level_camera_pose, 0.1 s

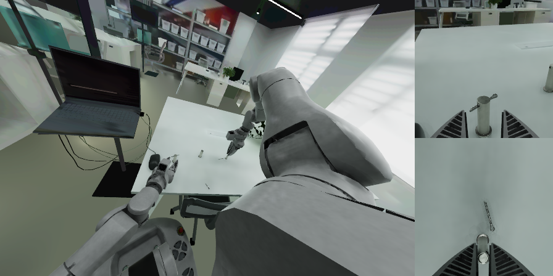R 359 578 605, 0 100 0, -18 0 98, 13. L -30 587 448, 15 36 92, 99 0 -17, 40. Base. Head -38 45. Camera 659, 20 61 77, 95 -31 0
R590645401500600500482500598013 L492647362515536592599500483040 B500500500 E500500

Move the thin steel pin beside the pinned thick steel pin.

R590644401500600500482500598000 L492647362515536592599500483042 E500499
